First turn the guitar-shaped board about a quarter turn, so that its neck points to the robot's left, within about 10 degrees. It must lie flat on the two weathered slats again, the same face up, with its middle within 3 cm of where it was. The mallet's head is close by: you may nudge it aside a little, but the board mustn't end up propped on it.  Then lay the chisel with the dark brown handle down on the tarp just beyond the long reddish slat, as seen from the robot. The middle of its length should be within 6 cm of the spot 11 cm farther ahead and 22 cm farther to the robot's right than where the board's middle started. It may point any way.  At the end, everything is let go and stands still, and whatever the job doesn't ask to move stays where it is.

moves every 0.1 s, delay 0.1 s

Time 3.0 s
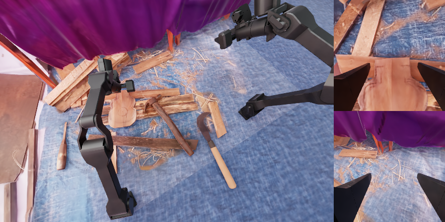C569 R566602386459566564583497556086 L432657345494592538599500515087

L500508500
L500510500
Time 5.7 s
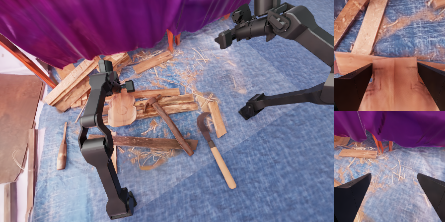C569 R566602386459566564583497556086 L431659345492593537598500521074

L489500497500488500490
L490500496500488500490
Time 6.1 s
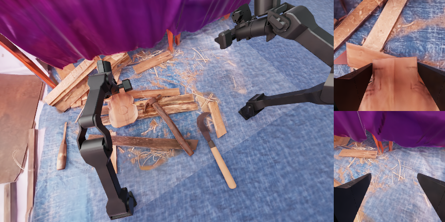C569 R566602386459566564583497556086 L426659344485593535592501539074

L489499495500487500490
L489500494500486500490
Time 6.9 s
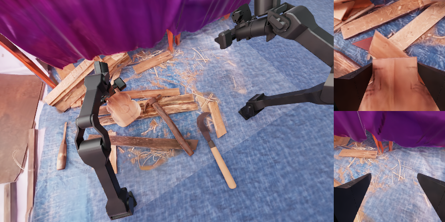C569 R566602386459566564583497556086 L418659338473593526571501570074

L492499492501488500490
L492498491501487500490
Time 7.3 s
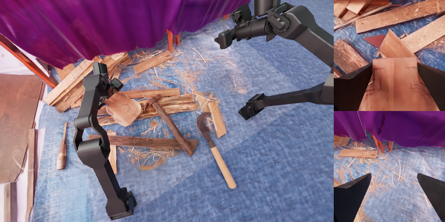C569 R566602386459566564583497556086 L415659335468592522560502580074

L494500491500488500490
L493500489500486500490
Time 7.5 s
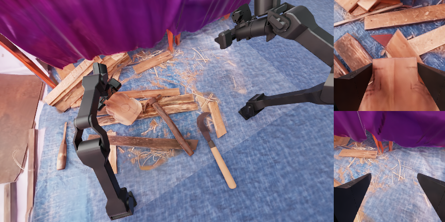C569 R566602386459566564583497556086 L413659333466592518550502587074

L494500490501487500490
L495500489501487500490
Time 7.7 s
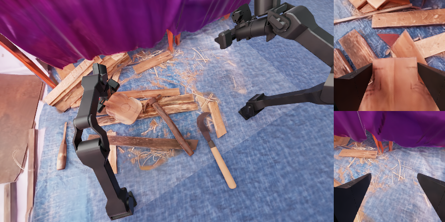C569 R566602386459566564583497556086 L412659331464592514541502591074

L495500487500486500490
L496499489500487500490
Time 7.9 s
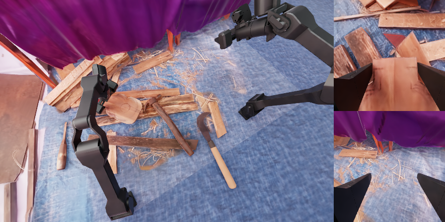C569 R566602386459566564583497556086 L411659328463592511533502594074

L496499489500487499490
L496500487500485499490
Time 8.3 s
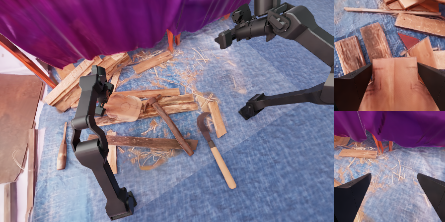C569 R566602386459566564583497556086 L409659323461592504514502599074

L498500487500486500490
L499500489501487500490
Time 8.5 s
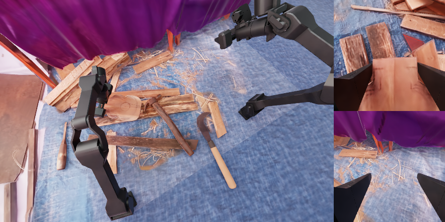C569 R566602386459566564583497556086 L409659322461592501510503599074

L500500488501487500490
L501501487500485500490
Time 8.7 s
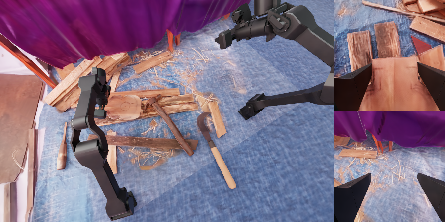C569 R566602386459566564583497556086 L409659319461592497497502600074

L500501488500487500490
L501502489500488500490
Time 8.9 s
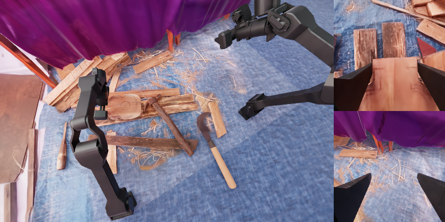C569 R566602386459566564583497556086 L409659316461592493486502599074

L502503488500486500490
L502502489500487500490
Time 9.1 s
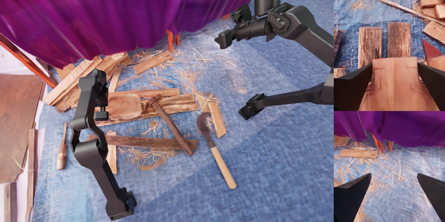C569 R566602386459566564583497556086 L409659315462592490479502598074

L503503489500487500490
L505504488500486500490
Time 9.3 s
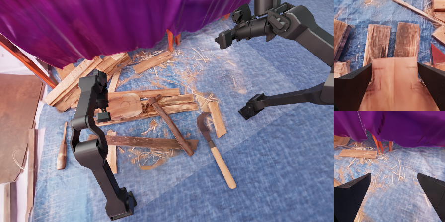C569 R566602386459566564583497556086 L410660312462592486470502595074

L503503490501487500490
L503506493500491499490
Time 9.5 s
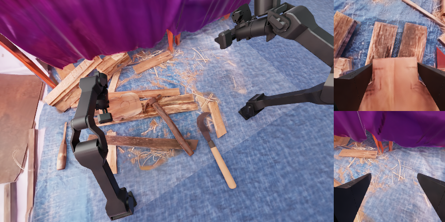C569 R566602386459566564583497556086 L411660310464591482460502592074

L502510495500494499490
L502508496500496500490
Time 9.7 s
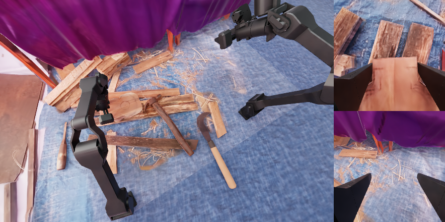C569 R566602386459566564583497556086 L411661308465592480456502590074

L501505499
L500502500
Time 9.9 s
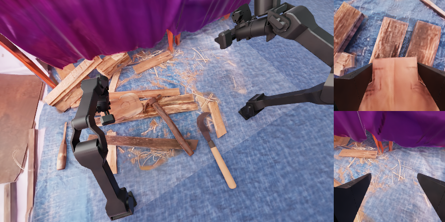C569 R566602386459566564583497556086 L412663307466592479453502588074

L500502500500500500514
L499501499500500500513
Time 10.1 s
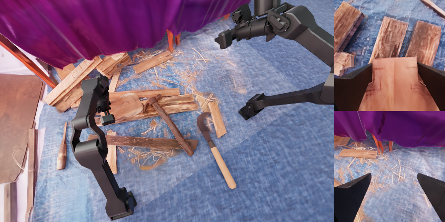C569 R566602386459566564583497556086 L412663308466592480453502588074

L500500500500500500513
hold
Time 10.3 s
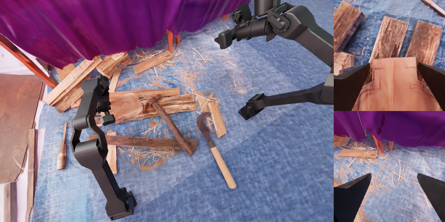C569 R566602386459566564583497556086 L411663308466592480453502588087

hold
hold
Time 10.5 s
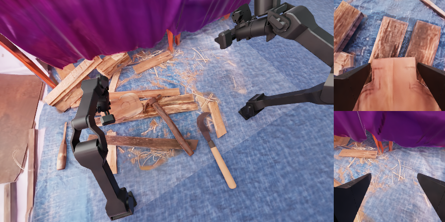C569 R566602386459566564583497556086 L411663308466592480453502588085

hold
L500494500
L500487500
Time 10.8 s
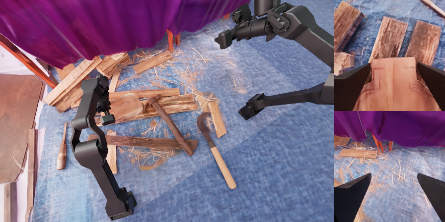C569 R566602386459566564583497556086 L411663308466592480453502588085

L500473500
L500464500
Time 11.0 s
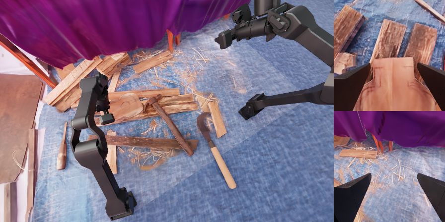C569 R566602386459566564583497556086 L411660308466592480453502588085

L500476500
L500493500
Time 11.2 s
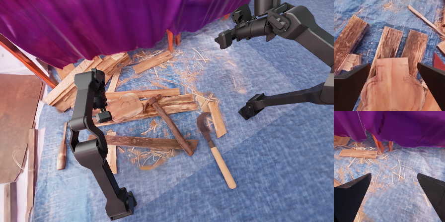C569 R566602386459566564583497556086 L411653308466592480453502588085

hold
hold
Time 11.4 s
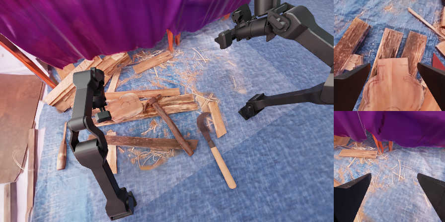C569 R566602386459566564583497556086 L411652308466592480453502588085

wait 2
L496499497501497500500
L483500489503490498500
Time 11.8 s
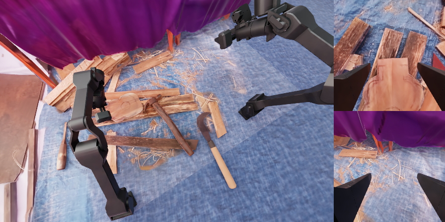C569 R566602386459566564583497556086 L411652308466592480453502588085

L466501476505481496500
L453501463507473494500
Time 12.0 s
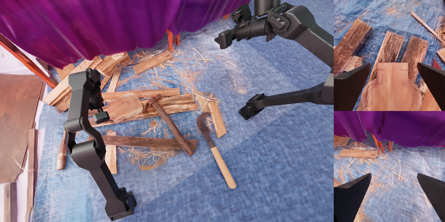C569 R566602386459566564583497556086 L409652306467592479449501586085

L446501451509466494500
L445501441511462494500
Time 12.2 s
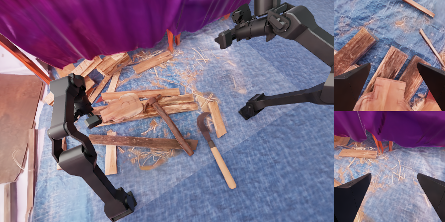C569 R566602386459566564583497556086 L397652297477595478429499571085

L448501434512459494500
L455501430512458494500
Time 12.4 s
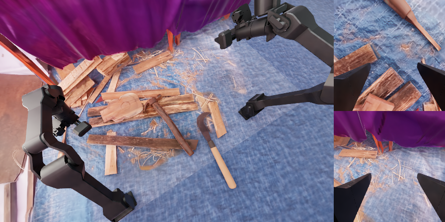C569 R566602386459566564583497556086 L388652288484597480416498555085

L463502431512460494500
L472501437511464496500
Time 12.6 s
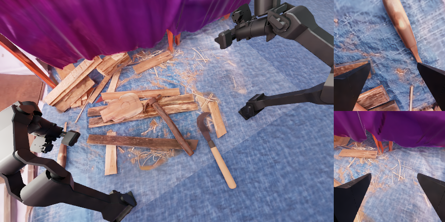C569 R566602386459566564583497556086 L376653270496599486402498520085

L481500446510469497500
L488500458508476498500
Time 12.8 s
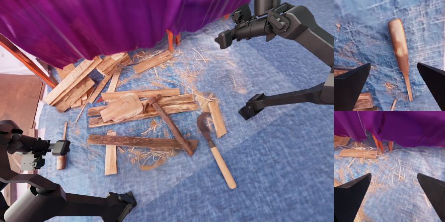C569 R566602386459566564583497556086 L371653258501600493400500496085

L494500475505486499500
L498501491501495500500
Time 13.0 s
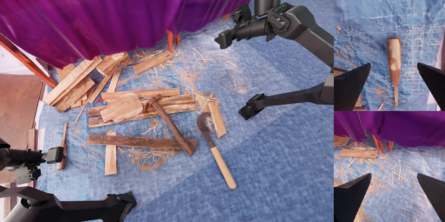C569 R566602386459566564583497556086 L369653250503600498402502480085

hold
hold
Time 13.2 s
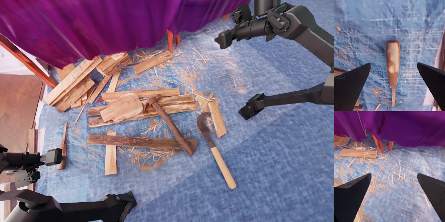C569 R566602386459566564583497556086 L369653249503600499402502478085

hold
hold
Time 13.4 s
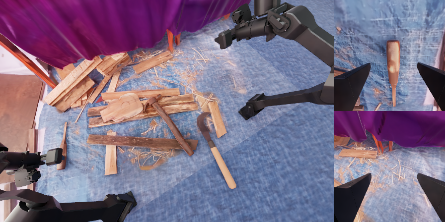C569 R566602386459566564583497556086 L369653249502600499402502479085

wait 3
L500505500500499499500
L498509502
L498513503500497500490
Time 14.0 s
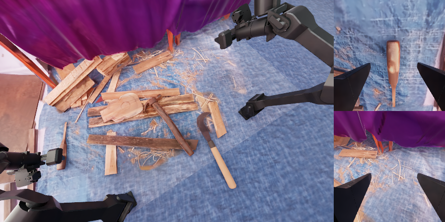C569 R566602386459566564583497556086 L369654249503600498402502478085

L498514503500497500490
L499514501500498500488
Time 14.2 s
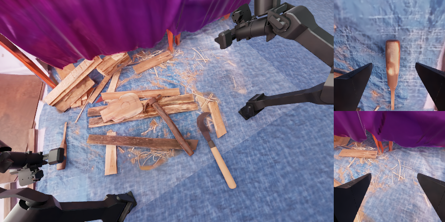C569 R566602386459566564583497556086 L368656250503600498403502476075

L500514501500499500495
L500513501500499500493
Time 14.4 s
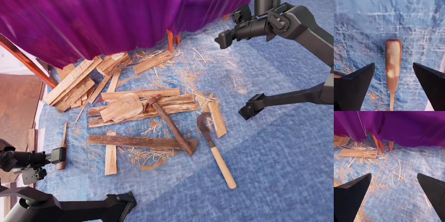C569 R566602386459566564583497556086 L368659250502600499403502475066

L500514500
L500514500
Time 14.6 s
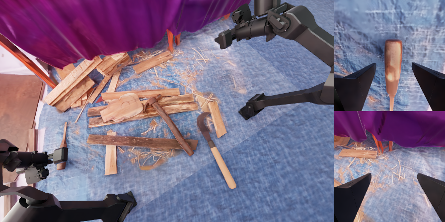C569 R566602386459566564583497556086 L368661250502600499403502474062

L500513500
L500510500
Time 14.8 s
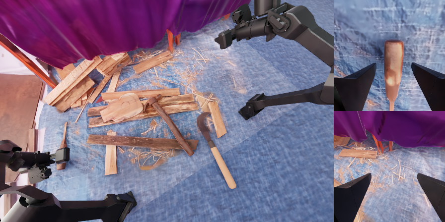C569 R566602386459566564583497556086 L368664250502600499403502474064

L500506500
L501503500500500500460
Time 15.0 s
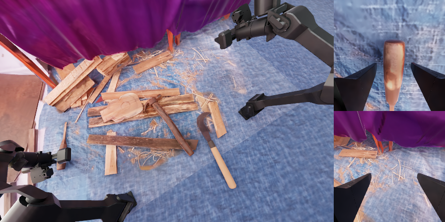C569 R566602386459566564583497556086 L368666250502600499403502474062

L500501501500501500460
L500501500500500500460
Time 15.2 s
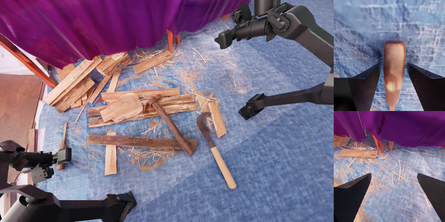C569 R566602386459566564583497556086 L368666250502600499403502474039

L499500500500500500470
L500500500500500500471
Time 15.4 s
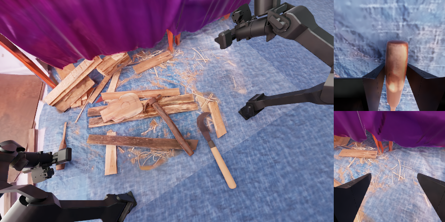C569 R566602386459566564583497556086 L368666250503600499403502474030

L500500500500500500471
hold
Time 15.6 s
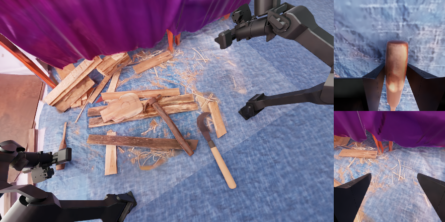C569 R566602386459566564583497556086 L368666250503600498403502474030

L500494500
L500488500
L499473501
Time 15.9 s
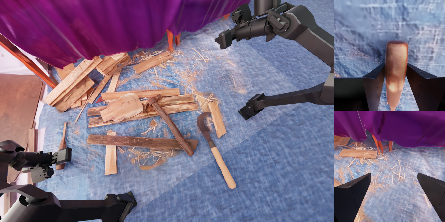C569 R566602386459566564583497556086 L368665250503600498403502474030

L500461501
L499453500
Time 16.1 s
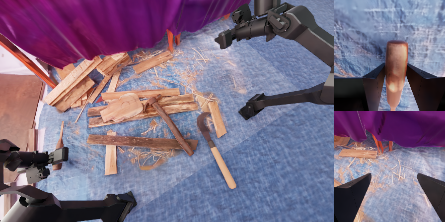C569 R566602386459566564583497556086 L368660250503600498403502474030

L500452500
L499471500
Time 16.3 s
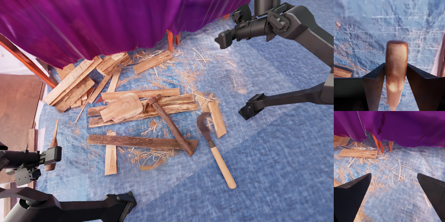C569 R566602386459566564583497556086 L368650250503600498403502474029

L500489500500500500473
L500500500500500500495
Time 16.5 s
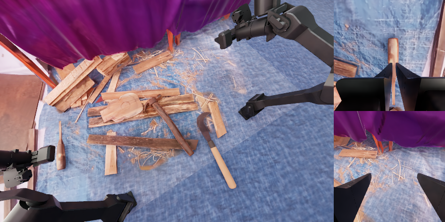C569 R566602386459566564583497556086 L368645251503600499403502474003

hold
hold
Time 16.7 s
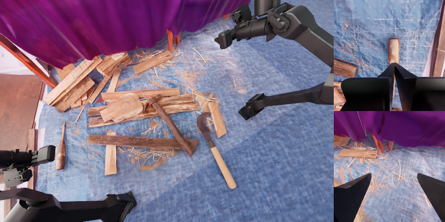C569 R566602386459566564583497556086 L368645251503600498403502474000

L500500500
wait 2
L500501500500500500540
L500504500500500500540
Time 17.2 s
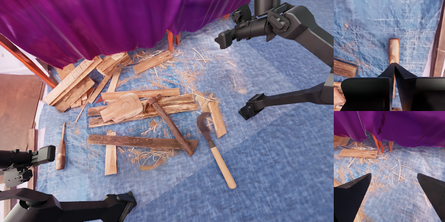C569 R566602386459566564583497556086 L368645251503600498403502474000

L499505499500500500540
L499505499500500500535
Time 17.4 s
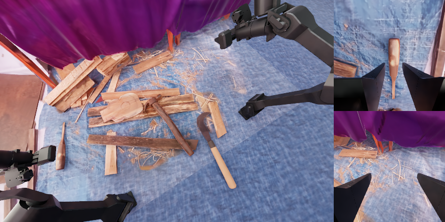C569 R566602386459566564583497556086 L368646251503600498403502474040

L500503501500500500517
L500504500500500500507
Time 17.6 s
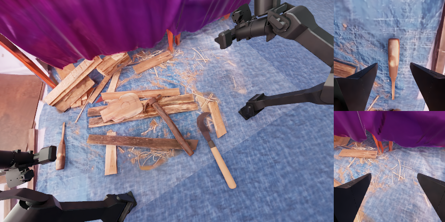C569 R566602386459566564583497556086 L368647250503600499404502474064

L500504500
L499505500
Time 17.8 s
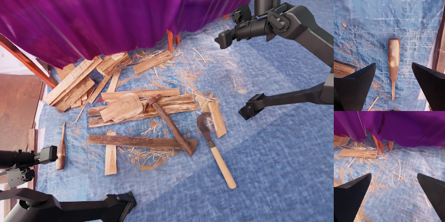C569 R566602386459566564583497556086 L368648250503600499404502474065

L500505500
L500503500
